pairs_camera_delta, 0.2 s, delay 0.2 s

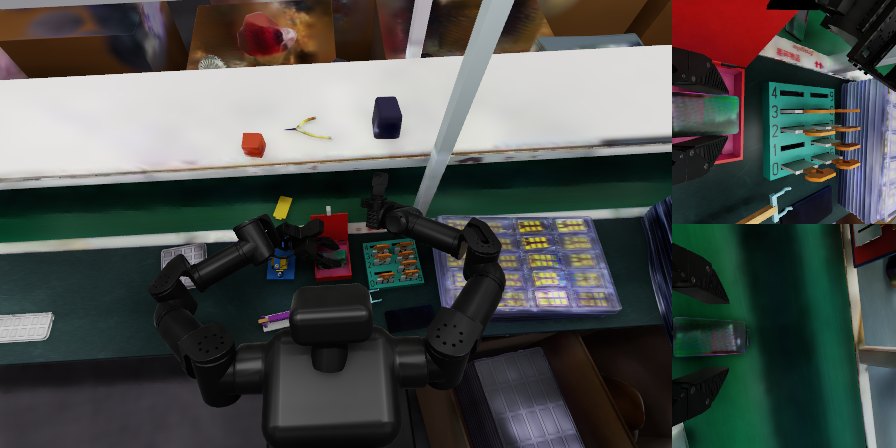R 161 -78 1423, 10 -18 98, 99 12 -8, 75. L 0 110 1311, 68 30 67, 8 88 -47, 49. Camera 1274, -2 -46 -89

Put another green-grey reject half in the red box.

R: grip=+1 | L: position x=+1 y=+0 z=+3 rotation rx=+0.2 ry=+0.1 rz=-0.1 grip=-19
